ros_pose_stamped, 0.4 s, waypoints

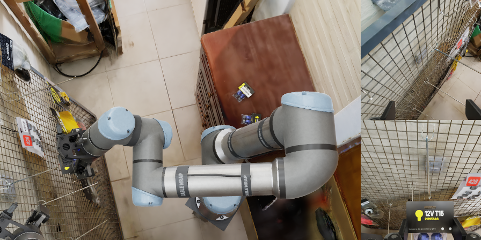R 407 -51 493, 35 46 -82, 79 -61 0, 58. L 374 143 613, 48 -2 -88, -2 -100 1, 87. Camera 42 -67 1764, 14 -20 -97, -83 -56 0
right_pose: {position: {x: 0.4074, y: -0.0509, z: 0.4934}, orientation: {x: -0.856, y: -0.420, z: -0.268, w: 0.134}}
right_gripper: {position: 0.0578}
left_pose: {position: {x: 0.3738, y: 0.1435, z: 0.6126}, orientation: {x: 0.969, y: -0.008, z: 0.249, w: 0.009}}
left_gripper: {position: 0.0871}

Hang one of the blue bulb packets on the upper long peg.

right_pose: {position: {x: 0.4197, y: -0.0376, z: 0.4826}, orientation: {x: -0.856, y: -0.420, z: -0.270, w: 0.133}}
right_gripper: {position: 0.0575}
